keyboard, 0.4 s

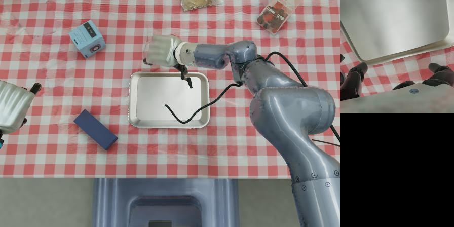R 7 798 321, 21 97 -8, -92 22 34, 99, tips 1 73 139, -8 161 142, -16 91 88, -32 91 75, -50 89 66. L -341 687 175, 9 98 19, 42 -21 89, 71, tips 13 82 128, 28 141 142, 27 87 81, 43 82 71, 59 85 60. Camera 862, 2 98 22, 100 -2 0

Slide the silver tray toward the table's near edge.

R> f15 s1 L> z7
